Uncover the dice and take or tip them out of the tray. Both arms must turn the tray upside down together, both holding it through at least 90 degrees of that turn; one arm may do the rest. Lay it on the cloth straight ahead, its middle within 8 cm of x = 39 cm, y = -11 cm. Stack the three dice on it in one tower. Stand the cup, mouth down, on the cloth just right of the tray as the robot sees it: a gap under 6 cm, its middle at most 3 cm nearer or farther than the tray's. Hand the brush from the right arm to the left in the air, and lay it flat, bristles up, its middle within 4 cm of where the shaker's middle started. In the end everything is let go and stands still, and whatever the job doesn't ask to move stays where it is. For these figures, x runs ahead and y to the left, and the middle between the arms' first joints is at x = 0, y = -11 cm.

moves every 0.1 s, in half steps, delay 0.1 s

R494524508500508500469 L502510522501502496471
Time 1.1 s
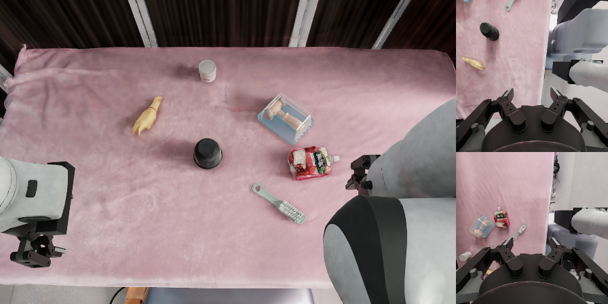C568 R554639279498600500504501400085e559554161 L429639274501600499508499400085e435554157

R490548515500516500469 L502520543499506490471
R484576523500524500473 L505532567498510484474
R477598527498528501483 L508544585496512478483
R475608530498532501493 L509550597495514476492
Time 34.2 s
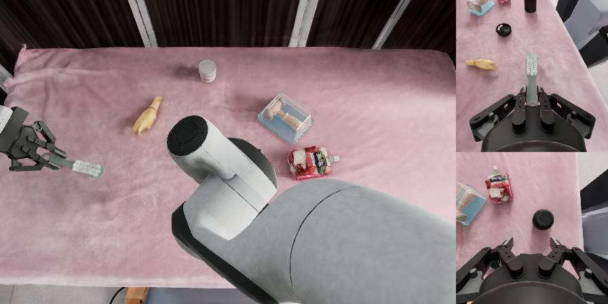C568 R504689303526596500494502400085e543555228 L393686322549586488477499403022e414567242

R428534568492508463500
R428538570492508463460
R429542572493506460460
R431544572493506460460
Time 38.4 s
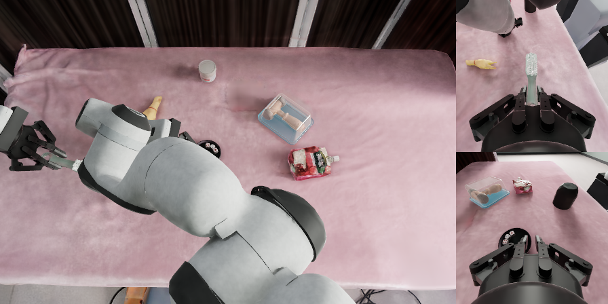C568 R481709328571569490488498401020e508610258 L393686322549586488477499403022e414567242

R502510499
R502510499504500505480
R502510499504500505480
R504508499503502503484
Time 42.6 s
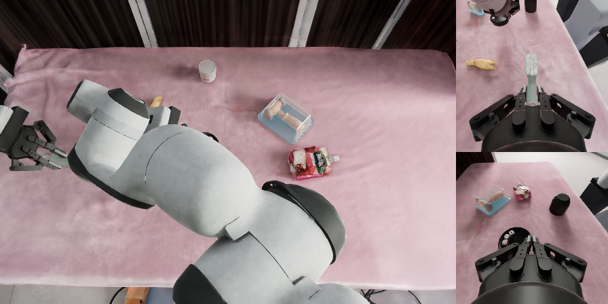C568 R481696328566575488486497401004e512598256 L394686322549586488477499403022e415567242

R533410484496504543496 L594514517501490498490
R539418475496502538496 L606516516503488497490
R531446468497500528496 L581510508503488497490
R531456464499500525496 L578506505503488495490
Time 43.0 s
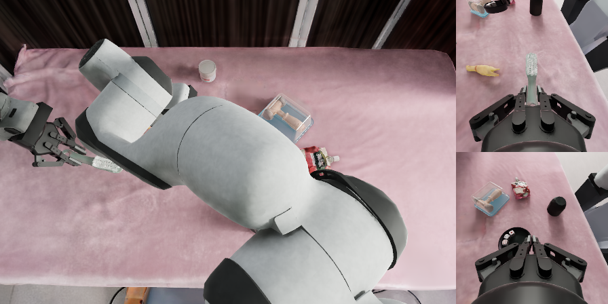C568 R483683330549585483483490402004e522585255 L405689325549586487480498402022e418567243

R529458463497500528496 L580500504505486495490
R533454464499500532496 L590500508505484495490
R531460470499500525496 L575498502505486496490
R535454471501500525496 L580496502505486496490
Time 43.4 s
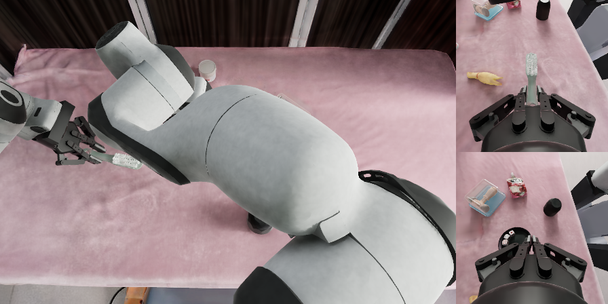C568 R486677328538590480483485403004e530576252 L417691328551585489484497401022e421567244

R534452467499500527496 L584496501505486495490
R534448465500500531496 L593498505505484495490
R529458469501500525496 L575496500503488497490
R527464471503500518496 L577498501503488497490
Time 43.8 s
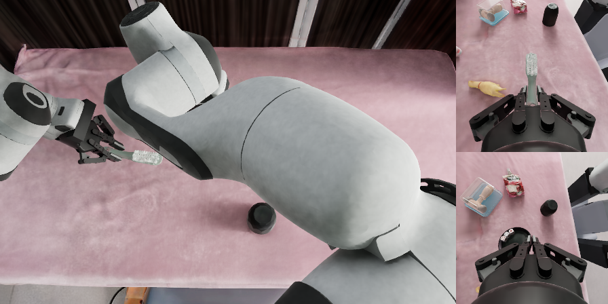C568 R490671326525594477483481403004e536569248 L428693330553585492488498401022e424567244

R523472473502500516496 L582498502503486497490
R517478472502498516496 L590498503505484495490
R514484477504498513496 L571498501503486495490
R513490480505498509496 L573498500503488497490
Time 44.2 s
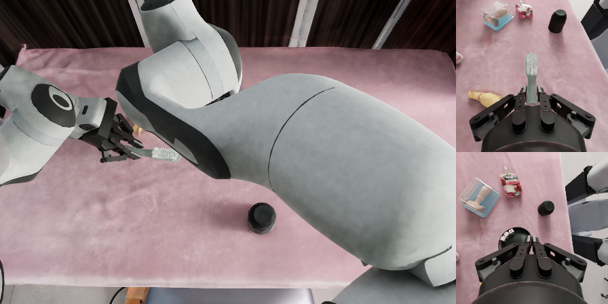C568 R493666325518595476484478404004e540565244 L440694332554584494492498400022e427567245

R510496483504498505496 L576500503503486497490
R505500482 L587502507503484497490
R504502484 L569502501503486497490
R504500484 L571508503503488497490
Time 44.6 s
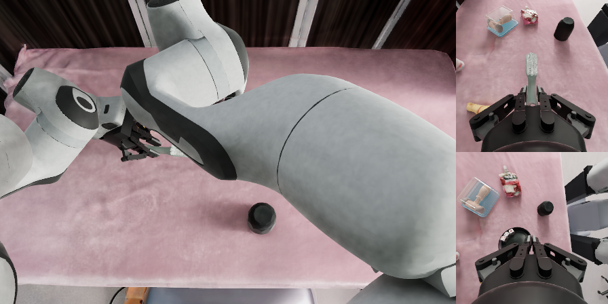C568 R493665325516596476485478404004e541563243 L452695334555583497496499400022e430567245

R506500486 L572514505503486495490
R509500487 L581520508503484495490
R507502490 L564520505501486498490
R505504495 L555538503501490498490
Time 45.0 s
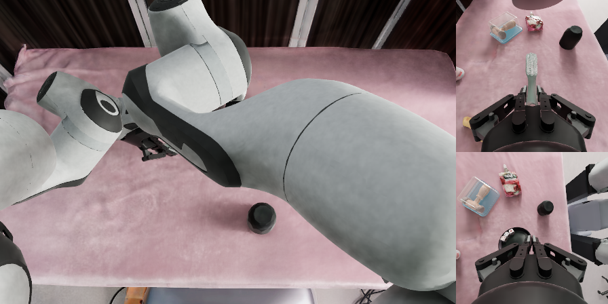C568 R494665323515596477485479403004e542562241 L463696335557582500500499400022e433568246

R499504498 L542548503502492499490
R498502501 L535554505502492499490
R497502503 L531552506502494499490
R497500505 L527544509
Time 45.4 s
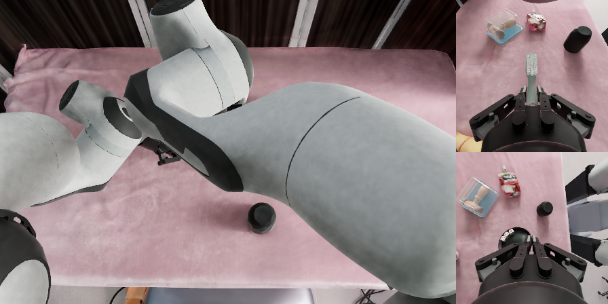C568 R495665322515596477486479403004e543561240 L470702335557582500503499400022e436570248

R497500505 L522536510
R497500505 L516528512504496499490
R497500505 L510524512506496498490
R497500505 L507522510506496498490
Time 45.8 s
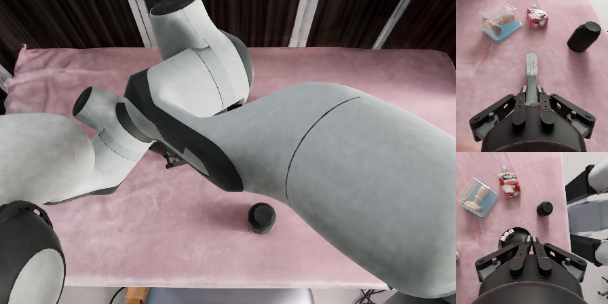C568 R495665322515596477486479403004e543561240 L473707335556583500504498400022e437573251

R497500505 L507522509506498498490
R497500505 L506522507
R497502503 L507520509506500498490
R499502502 L506514507506500498490
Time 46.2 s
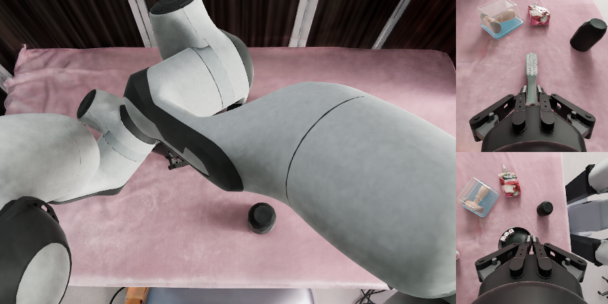C568 R494665322515596478486480403004e543561240 L474710335556583500505497400022e437575253

R499504502 L504510507506500498490
R498504501 L502506508506498498490
L502504508506498498490
L502504506506498498490
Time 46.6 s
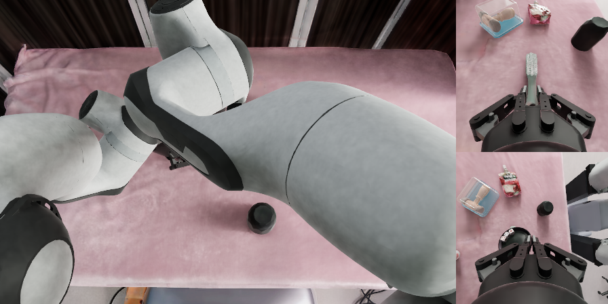C568 R494665323515596478486480403004e543561240 L475712336557582500505497400022e437576254

L502504506506500498490
L501504504
L501504502
hold
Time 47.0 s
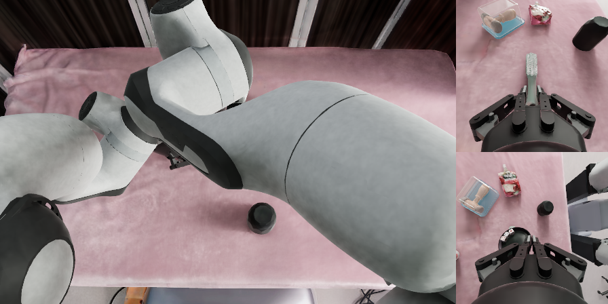C568 R494665323515596477486479403004e542561241 L475712336557582502505499400022e437576254

hold
hold
hold
hold
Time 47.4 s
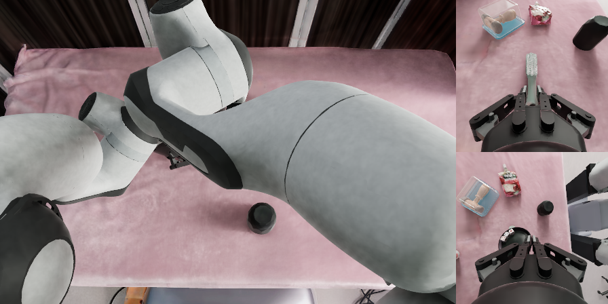C568 R494665323515596477486479403004e542561241 L475712337557582502505500400022e437576254

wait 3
L501502498500500500522
L501502498500500500522
L501502498500500500522
L499502498500500500515
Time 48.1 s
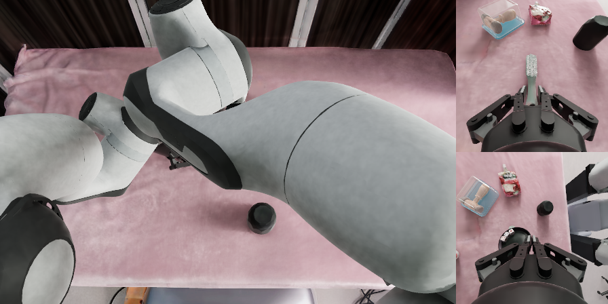C568 R494665323515596477486479403004e542561241 L475712337557582502505500400033e437576254

L499500498500500500507
hold
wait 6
L493484498504498491500
L489470497508498483500
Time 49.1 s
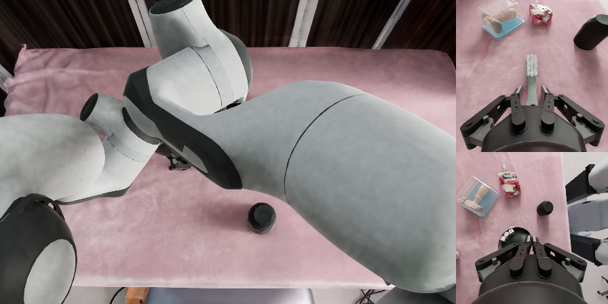C568 R494665323515596477486479403004e542561241 L475712337557582503505500400044e437576254

L479446493514496469500
L470422490518494460500
R490494494 L461404480522494452500
R480492487 L456392469523494448500
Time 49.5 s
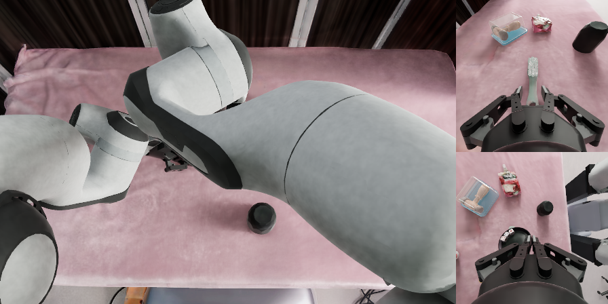C568 R494665323515596477486479403004e542561241 L473709337567573510508506401044e432575253

R459484474 L456390456525494447500
R443476462 L458394447526494447500
R428470452 L460400441527494449500
R423466447 L462404438525494449500
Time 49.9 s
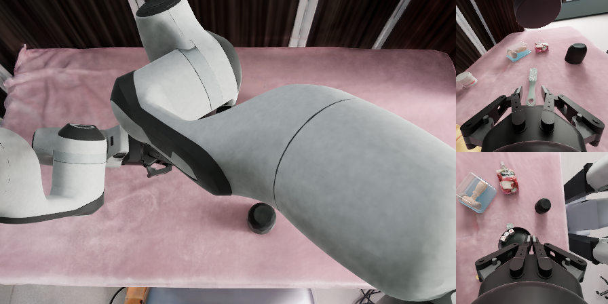C568 R490664320515596477486479403004e541561240 L467699333582555519514513402044e422572249

R442474458 L474424451519496464500
R443474460 L474424453519496464540
R440474459 L474420453522496460540
R454480469 L481428462517498466538
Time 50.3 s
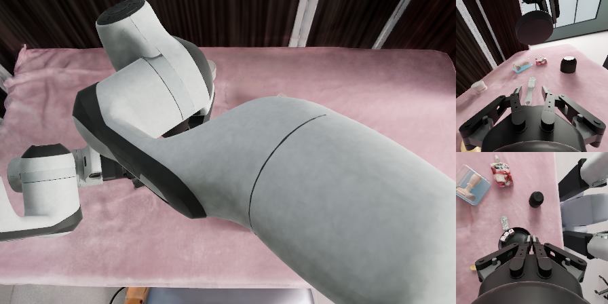C568 R478659313516596477487479403004e538560237 L460690326591532527521520404051e414570245

R446478463 L472426458519496464529
R439474459 L467424455520494459521
R451480466 L473434464515494467512
R443476462 L466436460517494464500
